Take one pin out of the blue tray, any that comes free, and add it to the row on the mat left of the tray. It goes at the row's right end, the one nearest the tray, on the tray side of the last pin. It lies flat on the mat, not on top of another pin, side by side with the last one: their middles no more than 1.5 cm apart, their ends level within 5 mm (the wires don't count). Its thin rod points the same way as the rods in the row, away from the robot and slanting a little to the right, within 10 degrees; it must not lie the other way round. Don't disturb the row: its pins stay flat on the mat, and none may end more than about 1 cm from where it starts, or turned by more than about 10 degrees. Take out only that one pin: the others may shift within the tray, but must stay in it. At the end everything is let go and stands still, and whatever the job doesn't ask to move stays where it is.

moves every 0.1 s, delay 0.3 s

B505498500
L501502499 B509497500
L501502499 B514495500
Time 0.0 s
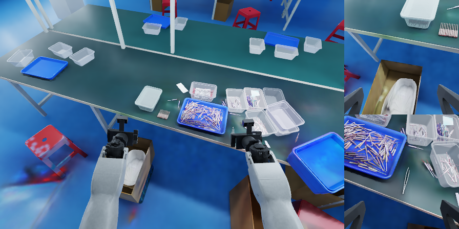C553 R585682360508561579599487500089e577651208 L440682363491561579599514500089e450651212 E500553

L501502499 B517494500
L501502499 B519493500
B519493500
B519493500
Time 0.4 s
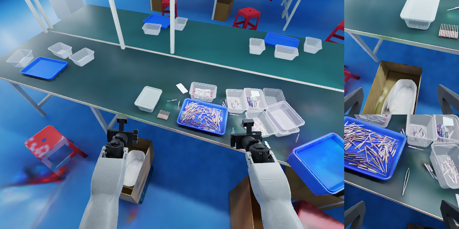C553 R585682361508561579599487500089e577651209 L440682364491561579599514500089e450651213 E500553

B519493500
B519493500
B519493500
B519493500
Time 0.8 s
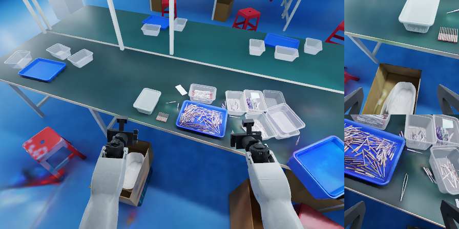C553 R584685361508561579599487500089e575654209 L439684364492561579599514500089e448653213 E500553

B519493500
B519493500
B519493500
B519493500
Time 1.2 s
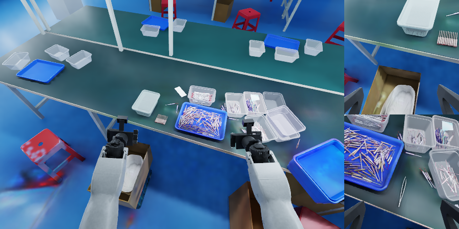C553 R584687360507561579599487501089e577656209 L439687362490561579599514501089e450656211 E500553

B519493500
B519493500
B519493500
B519494500
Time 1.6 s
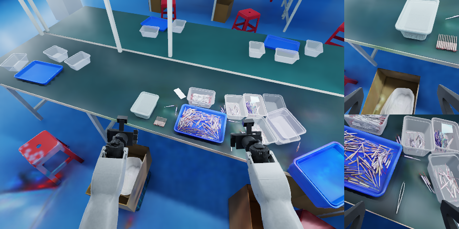C553 R589684356509561579599487498089e577653205 L443683362493561579599514498089e450653211 E500553

B519494500
B519493500
B518493500
B518493500
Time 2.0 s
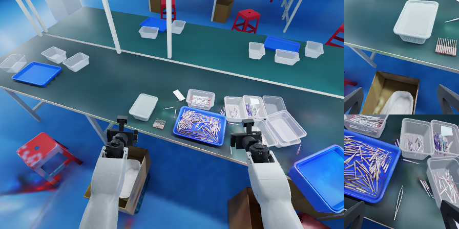C553 R587683361507561579599487501089e579652209 L442683364491561579599514500089e452652212 E500553

B518493500
B519493500
B519493500
B519493500
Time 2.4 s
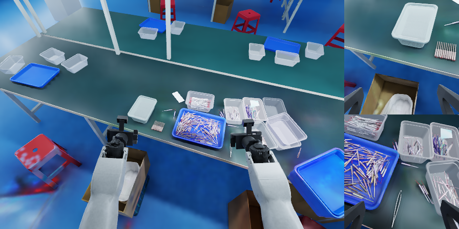C552 R586685364508561579599487500089e577653212 L441684367492561579599514500089e450653216 E500553

B519493500
B519493500
B519493500
B519493500
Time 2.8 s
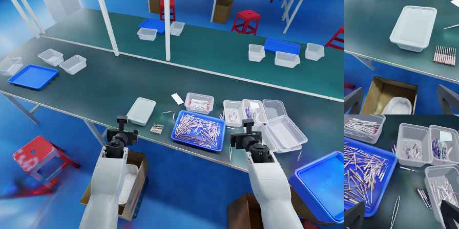C552 R587683357508561579599487499089e577652206 L442683362492561579599514499089e450652211 E500553

B519493500
B519493500
B519493500
B519493500
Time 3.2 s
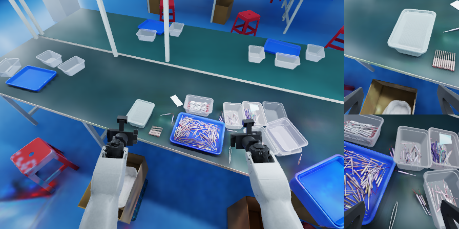C552 R591683361507561579599487500089e582652210 L446683365491561579599514500089e455652213 E500553

B519493500
B519493500
B519493500
B519493500
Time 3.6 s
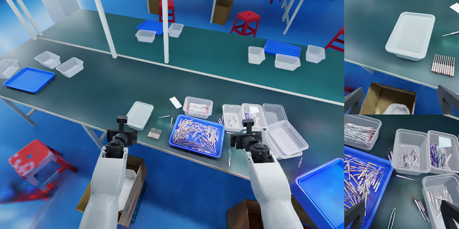C553 R588688364507561579599487501089e581657212 L443688365491561579599514501089e454657214 E500553

B519493500
B519493500
B519493500
B514495500
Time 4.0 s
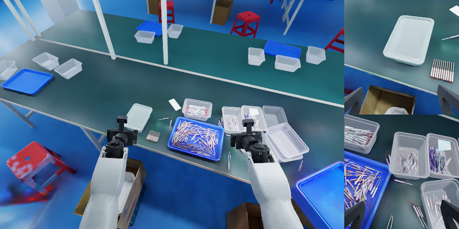C553 R592683362508561579599487500089e583652210 L446682365492561579599514500089e456651214 E500553

B509497500
B505498500
hold
hold
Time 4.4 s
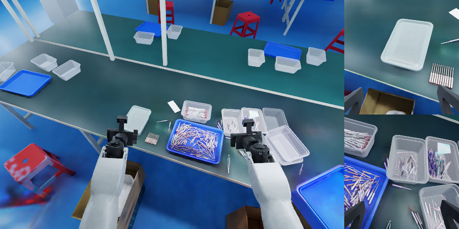C552 R587681360508561579599487500089e578650209 L442681364491561579599514500089e451650212 E500553

hold
hold
L512506500498508501460
L525512500495516503460
L528516500494520504460
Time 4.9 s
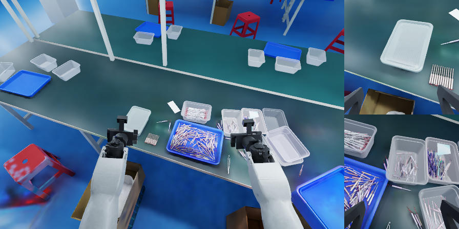C552 R587683361508561579599487500089e578652210 L441683365492561579599514500089e451652214 E500553

L520514502494518505460
L520513503495518505473
L523512503495518505489
L524513503494519504500
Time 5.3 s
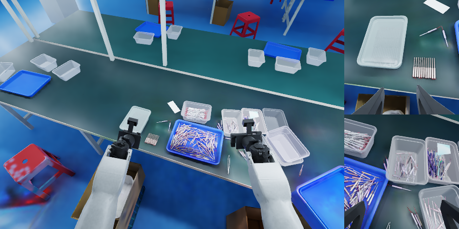C552 R587683361508561579599487500089e578652210 L452687364505566575597515480039e443651215 E500553

L523512504495519504500
L521511506496518505500
L521511505496518505500
L524512504495519504500
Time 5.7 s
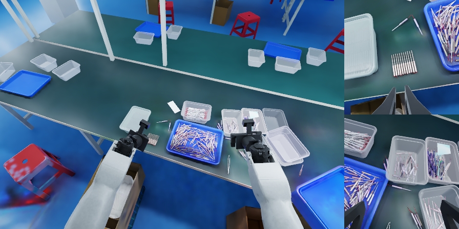C552 R587683361508561579599487500089e578652210 L466695364523573564585516450011e431648223 E500553

L523511505495519504500
L523510507495518504500
L523510508496518504500
L525510508496518504500
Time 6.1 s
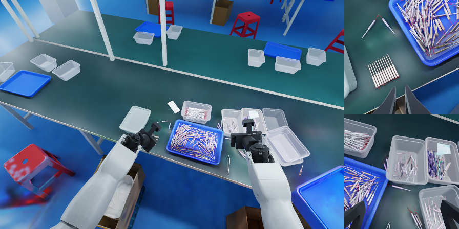C552 R587683361508561579599487500089e578652210 L478701363535579550567515428011e425644234 E500553

L526511507495519504500
L526510507495518503500
L528508508496518503500
L528508507496517503500
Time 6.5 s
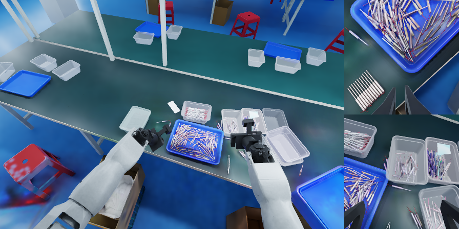C552 R587683361508561579599487500089e578652210 L488707363542585532544512411011e424640247 E500553

L525507506496515502500
L520505507497512501500
L510502506499506501500
L508502503499505501500
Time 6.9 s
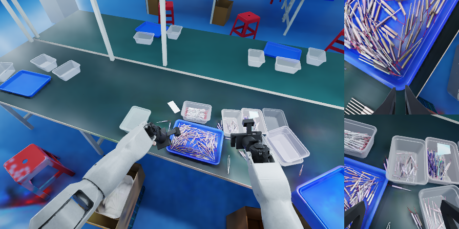C552 R587683361508561579599487500089e578652210 L499713363544589514520506402011e430636260 E500553

L509504501498506501500
L508506500498506502500
L510503502499505501500
L511500502499505500500
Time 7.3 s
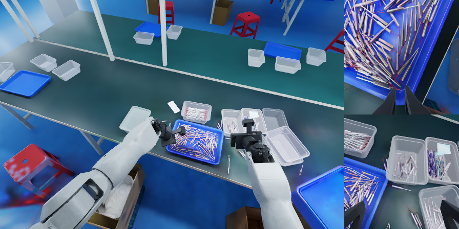C552 R587683361508561579599487500089e578652210 L504714364544589507509504401011e435634266 E500553

L509501502499504500500
L507503501499504501500
L506503501499504501500
L505501501
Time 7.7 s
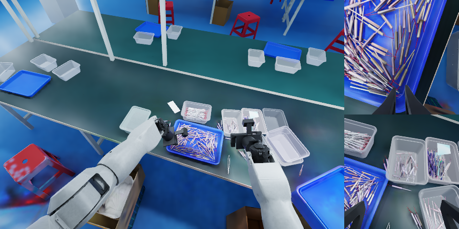C552 R587683361508561579599487500089e578652210 L507716364543590502502501400011e438633270 E500553

L503499501
hold
hold
hold
